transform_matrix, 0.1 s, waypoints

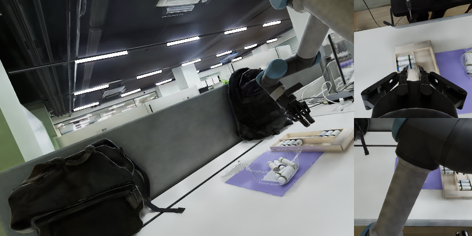R 508 -291 104, -45 2 -90, 16 98 -6, 28. Camera 71 598 381, 86 -51 -5, -49 -79 -37
matrix: -0.880 0.163 -0.446 0.508 0.174 0.985 0.017 -0.291 0.442 -0.062 -0.895 0.104; gripper: 0.028

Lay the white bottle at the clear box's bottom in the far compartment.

matrix: -0.880 0.177 -0.442 0.509 0.190 0.982 0.015 -0.291 0.436 -0.071 -0.897 0.109
